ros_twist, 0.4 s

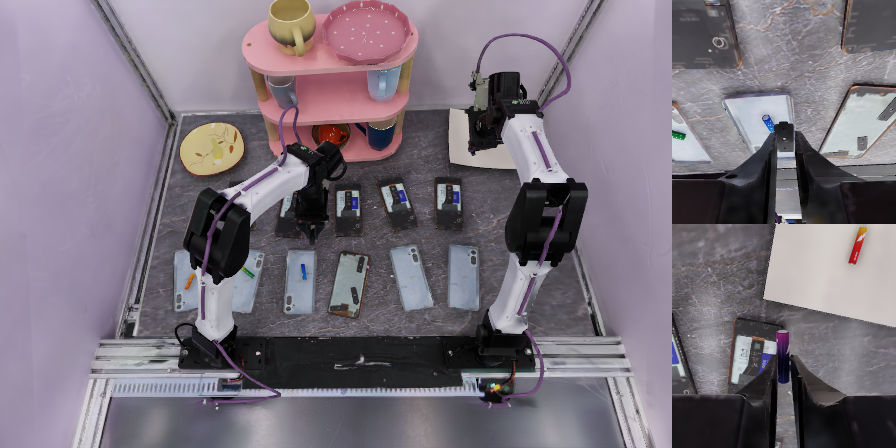R 484 -311 148, 54 6 -84, 9 -100 -1, 9. L 282 97 78, -2 3 -100, -8 -100 -3, 13. Camera -166 -2 989, 46 4 -89, 0 -100 -4

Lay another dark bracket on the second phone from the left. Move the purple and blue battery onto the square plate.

right_twist: {linear: {x: 0.098, y: -0.033, z: -0.045}, angular: {x: -0.02, y: -0.01, z: -0.08}}
right_gripper: {position: 0.000}
left_twist: {linear: {x: 0.049, y: 0.046, z: -0.016}, angular: {x: 0.00, y: 0.00, z: -0.01}}
left_gripper: {position: 0.000}
